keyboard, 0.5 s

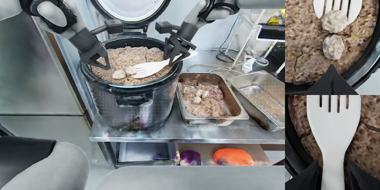R 98 283 459, -45 88 -16, -32 1 95, 44. L -114 262 384, 39 90 19, 42 1 -91, 0. Base. Camera 571, 0 71 70, 100 0 0

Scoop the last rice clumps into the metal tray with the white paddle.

R> f3 k3 e1 l1 x20
